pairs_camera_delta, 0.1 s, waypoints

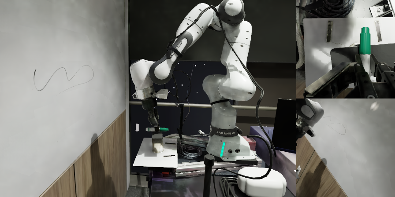R 47 150 939, 30 94 17, -14 22 -96, 18. Camera 526, 0 -98 -21

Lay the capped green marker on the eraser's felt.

position x=+0 y=+0 z=-4 rotation rx=-0.5 ry=-0.1 rz=+0.2 grip=-18
